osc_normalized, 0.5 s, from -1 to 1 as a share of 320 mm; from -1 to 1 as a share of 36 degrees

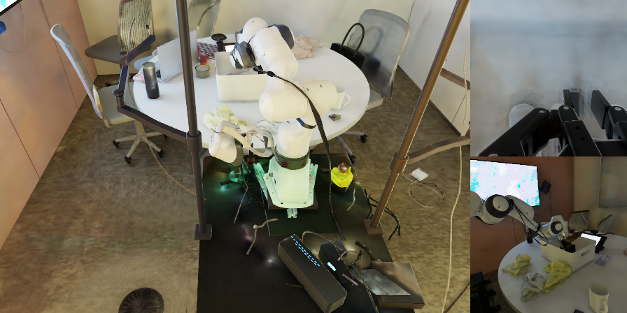R 792 28 18, 15 -35 -92, -99 -10 -12, 27. Camera -951 201 955, 76 0 -64, 0 -100 0

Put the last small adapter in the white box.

[-0.001, 0.000, 0.000, 0.000, 0.000, 0.000, 0.30]
